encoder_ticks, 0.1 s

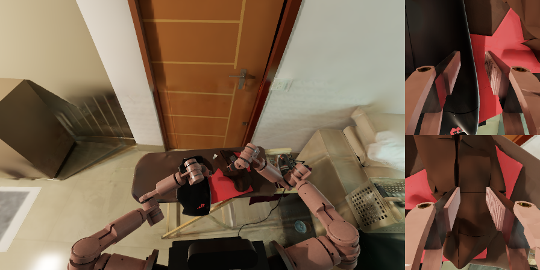R joints -27 82 55 -86 25 113 28, 500 -181 114, 46 -8 -89, 33 -91 25, 34. L joints -141 -115 134 -69 -17 93 -70, 464 -2 69, 25 -24 -94, -5 -97 24, 32. Camera -58 46 1129, 62 -4 -78, -7 -100 -1
1740,2980,2671,1064,2330,3330,2368,34,441,745,3568,1260,1851,3107,1253,32

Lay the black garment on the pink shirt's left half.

1791,2981,2693,1035,2353,3404,2370,45,419,763,3545,1164,1827,3208,1236,34
